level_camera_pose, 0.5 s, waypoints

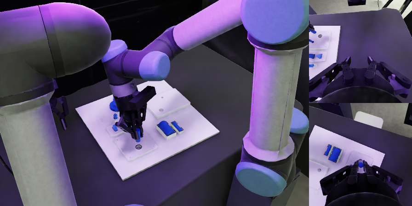R -57 752 732, 20 97 -15, -58 -1 -82, 15. L -321 743 735, 26 88 -40, -85 0 -53, 57. Camera 835, 0 65 76, 100 0 0
R486688433520597485442499418015 L420686434526588460415500447057

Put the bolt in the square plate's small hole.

R486692433520597485442499418000 L420686434526588460415500447058
